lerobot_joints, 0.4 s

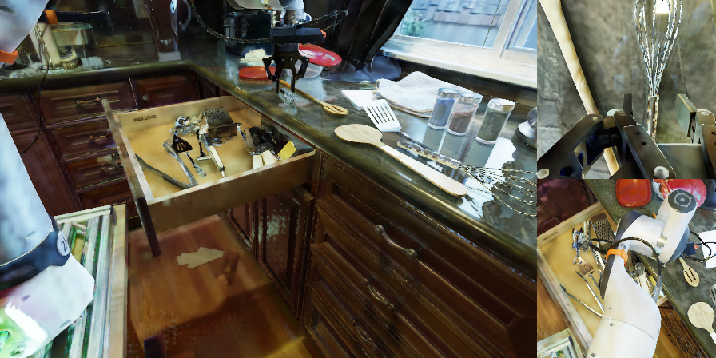R joints 24 41 16 -74 -12 116 -37, 603 437 25, 1 0 -100, -98 20 -1, 40. Camera 220 -392 293, 31 78 -55, 93 -37 0
{"j1.pos": 24.4, "j2.pos": 41.2, "j3.pos": 16.3, "j4.pos": -74.3, "j5.pos": -12.5, "j6.pos": 116.4, "j7.pos": -36.7, "grip.pos": 48}

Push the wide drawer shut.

{"j1.pos": 23.4, "j2.pos": 25.4, "j3.pos": 17.4, "j4.pos": -95.1, "j5.pos": -9.3, "j6.pos": 123.0, "j7.pos": -25.4, "grip.pos": 47}
